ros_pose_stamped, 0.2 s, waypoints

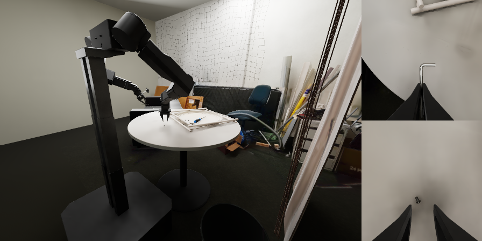R 347 -25 51, 5 8 -100, 73 -68 -1, 30. L 387 308 147, 40 -29 -87, -58 -81 0, 3. Camera -384 -854 409, 71 63 -31, 67 -75 0
right_pose: {position: {x: 0.3472, y: -0.0252, z: 0.0509}, orientation: {x: -0.916, y: -0.398, z: -0.040, w: 0.024}}
right_gripper: {position: 0.0305}
left_pose: {position: {x: 0.3866, y: 0.3082, z: 0.1467}, orientation: {x: 0.921, y: -0.294, z: 0.243, w: 0.079}}
left_gripper: {position: 0.0033}

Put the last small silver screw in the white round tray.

right_pose: {position: {x: 0.3356, y: -0.0273, z: 0.0342}, orientation: {x: -0.908, y: -0.419, z: -0.024, w: 0.011}}
right_gripper: {position: 0.0319}
left_pose: {position: {x: 0.3865, y: 0.3080, z: 0.1467}, orientation: {x: 0.921, y: -0.294, z: 0.242, w: 0.080}}
left_gripper: {position: 0.0000}
